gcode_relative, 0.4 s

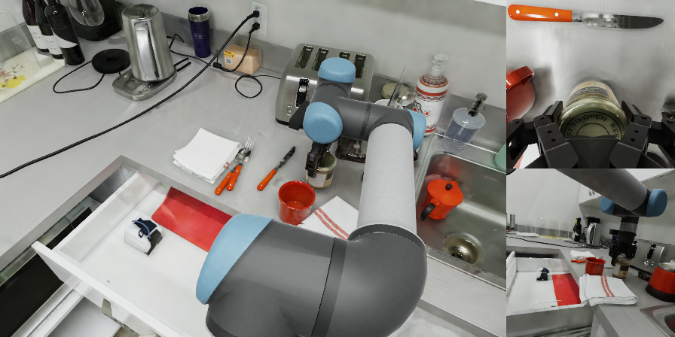R 727 -357 67, 0 1 -100, 69 -73 -1, 68. Camera 153 6 754, 65 -20 -73, -29 -96 1

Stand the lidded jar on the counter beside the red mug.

G91 G1 X0.0 Y0.0 Z17.3 A-0.1 B-0.2 C0.0 S84.8
